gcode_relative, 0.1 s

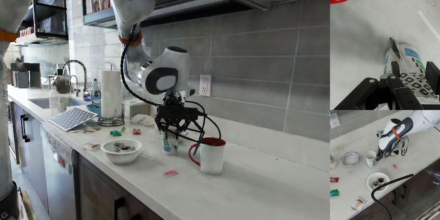R 586 199 92, 22 26 -94, -77 64 0, 38. Camera 29 -424 366, 63 75 -20, 77 -63 3

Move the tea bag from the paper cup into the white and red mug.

G91 G1 X0.2 Y-0.4 Z-0.2
